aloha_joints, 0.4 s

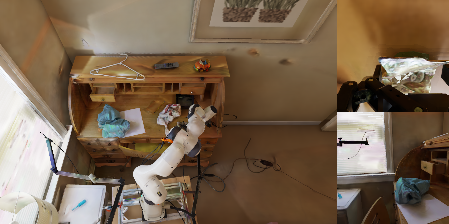R joints -57 53 18 -82 12 122 -137, 552 -391 188, 15 42 -89, -99 10 -12, 83. Camera -377 -51 1838, 56 -8 -83, -14 -99 1
[-0.991, 0.932, 0.321, -1.426, 0.207, 2.128, -2.382, 0.99]

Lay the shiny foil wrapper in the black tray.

[-0.985, 0.942, 0.318, -1.407, 0.204, 2.117, -2.379, 0.99]
